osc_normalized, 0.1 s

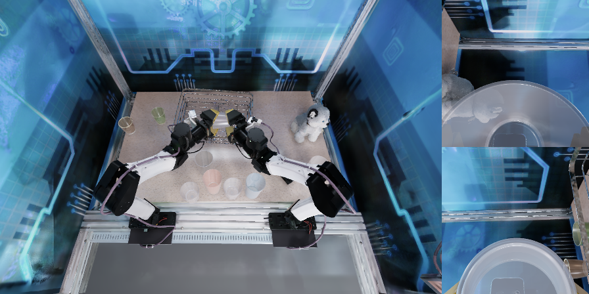R 359 -18 268, 83 56 -1, -1 0 -100, 85. L 362 23 267, 71 -71 -1, 1 0 100, 71. Camera -170 1 957, 50 1 -87, 1 -100 0

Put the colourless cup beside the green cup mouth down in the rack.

[-0.002, 0.001, 0.000, 0.000, 0.000, 0.000, -0.82, 0.000, 0.000, 0.000, 0.000, 0.000, 0.000, -0.30]
